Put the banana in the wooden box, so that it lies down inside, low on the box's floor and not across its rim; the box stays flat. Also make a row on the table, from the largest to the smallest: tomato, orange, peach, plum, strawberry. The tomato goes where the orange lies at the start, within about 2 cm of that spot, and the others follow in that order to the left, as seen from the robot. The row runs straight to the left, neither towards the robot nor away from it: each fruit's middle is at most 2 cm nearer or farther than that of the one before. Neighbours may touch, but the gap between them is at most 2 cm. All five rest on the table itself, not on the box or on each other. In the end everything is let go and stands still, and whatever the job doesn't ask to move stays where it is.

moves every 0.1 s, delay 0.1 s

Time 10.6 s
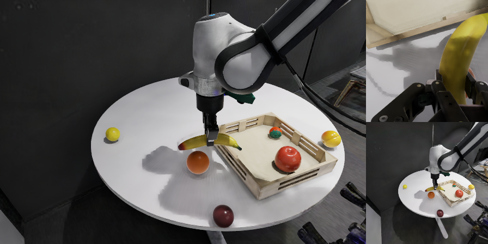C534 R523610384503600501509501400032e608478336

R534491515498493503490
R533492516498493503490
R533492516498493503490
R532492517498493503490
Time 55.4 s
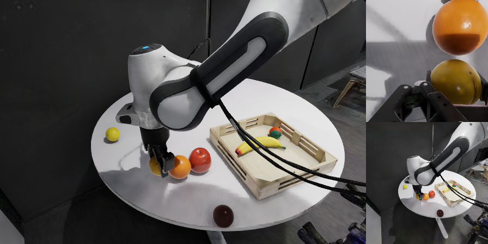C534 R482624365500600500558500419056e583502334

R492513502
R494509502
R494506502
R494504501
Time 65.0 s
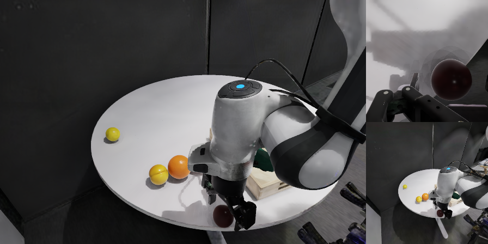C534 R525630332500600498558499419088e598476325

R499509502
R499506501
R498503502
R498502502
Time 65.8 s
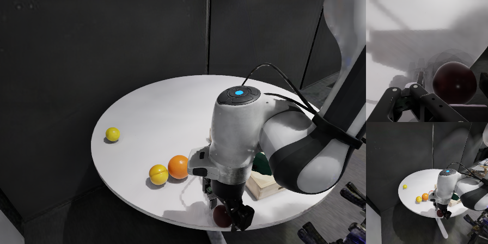C534 R525633332500600499558500418065e596478325

R500499501501500500460
R500499501500500500460
R501499501500500500460
R501499500500500500460
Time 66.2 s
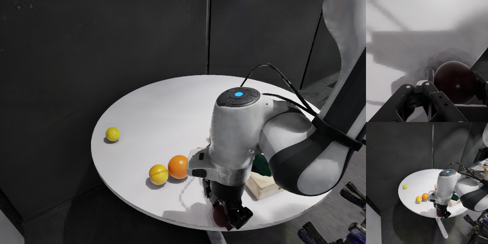C534 R525633332500600500558500418052e596478325

R501499500500500500460
R498490501
R496481502
R484470507
R475462511
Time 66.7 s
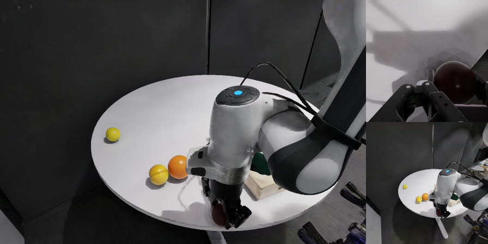C534 R522630333498600501558502418052e596477324

R469462515
R465466517499499497490
R476478511498499497490
R475484510497499497490
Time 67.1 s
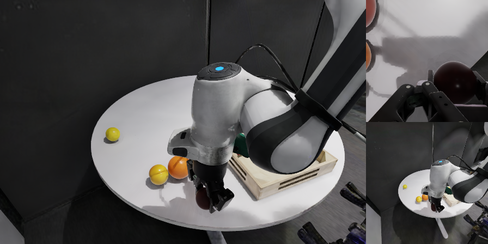C534 R512620339497600503557504418052e597476324

R472489509496499497490
R465491511496499497490
R459493511495498497490
R456494511495498497490
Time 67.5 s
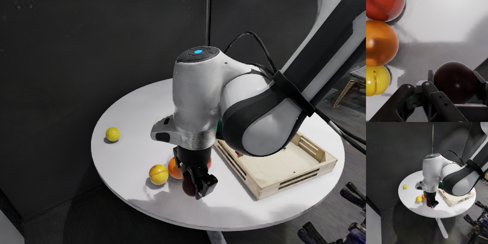C534 R503615345498600505556505418052e595478325

R455495510495498497490
R454496511494499497490
R454496511494499497490
R453498511494498497490
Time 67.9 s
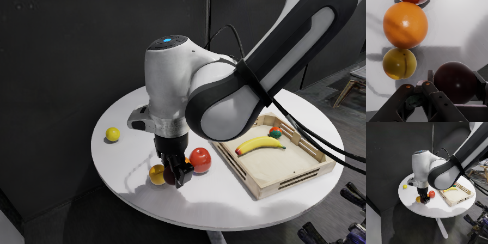C534 R491612350498600505556505418052e590484327

R453501512494498497490
R453507511494498498490
R454513512494499498490
R458523511494499498490
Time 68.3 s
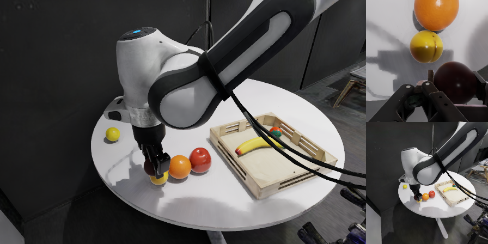C534 R478611356498600505557505418052e584494328

R461532510494499498490
R468539507494498498490
R475541504495498498490
R482538502495498498490
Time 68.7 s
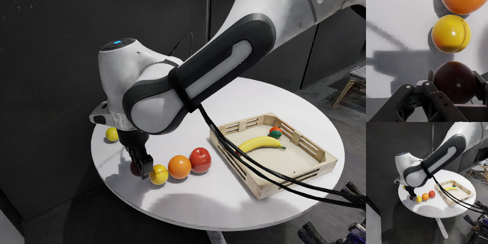C534 R468619360498600504557504418052e577507328

R490532500495498498490
R495526500495498498490
R499521499495498498490
R501517499496499498490
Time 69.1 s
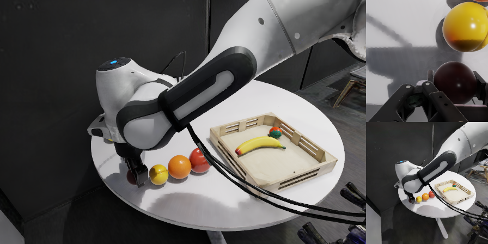C534 R465627361498600503557504418052e574516328

R502515498496499498490
R503513498496498498490
R505513498496498498490
R506513498496498498490
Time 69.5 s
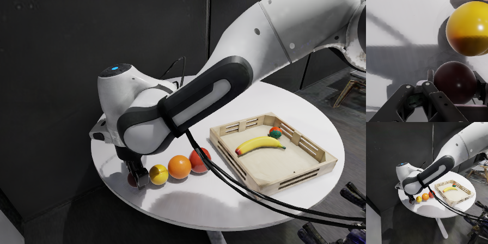C534 R466630361499600503556504418052e573519328

R506512498496498498490
R504510497496498498490
R503507497496498499490
R502506497496498499490
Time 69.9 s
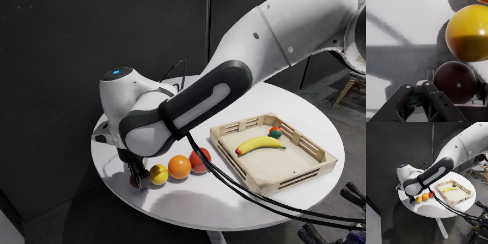C534 R466631361499600503556503418052e573520328

R502505497496498499490
R502505497496498499490
R502505496496499499490
R503503497497500499490
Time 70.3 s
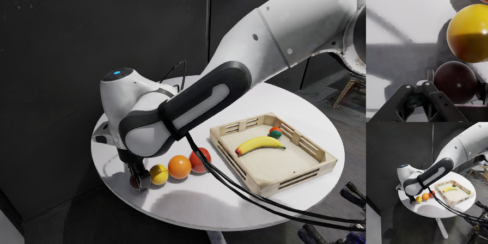C534 R466632361499600501558502418052e573521328

R502501498
R502501498
R502501498
hold
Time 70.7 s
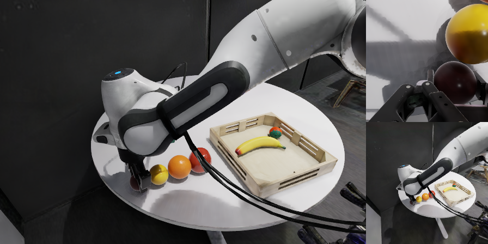C534 R467633361500600500558500418052e573522328

hold
R501501499500500499536
R501500499500500499536
R501500499500500500536
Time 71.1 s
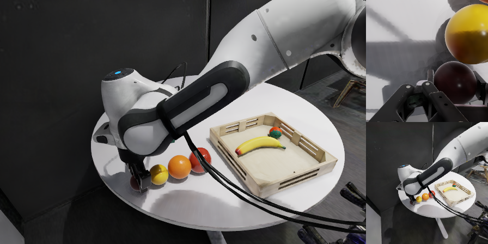C534 R467633360501600499558499418059e573522328

R499499500500500500528
R499489501501500501519
R499480502501500501510
R503462503
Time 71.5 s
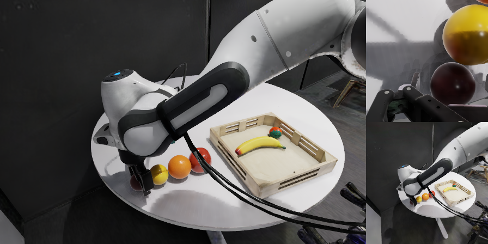C534 R467633360500600500558499418088e573521328

R507445504
R520435508
R534432510499501499500
R547443513
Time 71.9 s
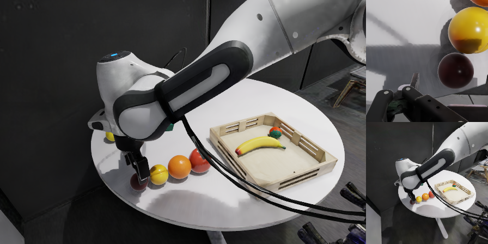C534 R466618364498600501557502418088e576513329

R556456514
R549472507
R549483506
R548488506
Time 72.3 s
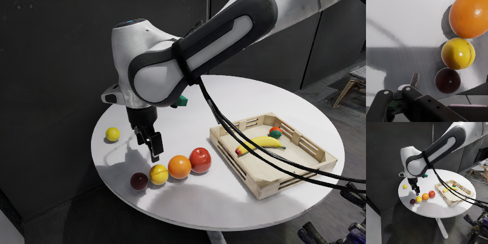C534 R478608370501600500556499417088e583500332

R549492508500500500500
R551493512
R552493513
R551493513
